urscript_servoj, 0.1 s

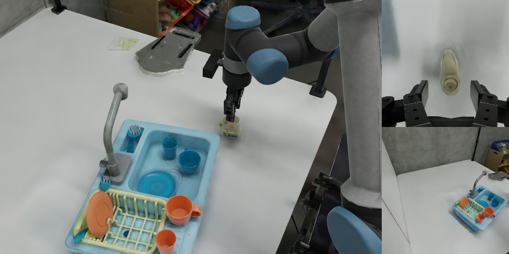R joints -223 -58 117 -148 -90 -50, 479 -258 104, 0 1 -100, 12 -99 -1, 48. Camera 215 508 887, 31 -61 -73, -89 -46 0
servoj([-3.8867, -1.0149, 2.0372, -2.5877, -1.5671, -0.8658])
rq_move(111)

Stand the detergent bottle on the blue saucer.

servoj([-3.8848, -0.9645, 2.0387, -2.6409, -1.5673, -0.8615])
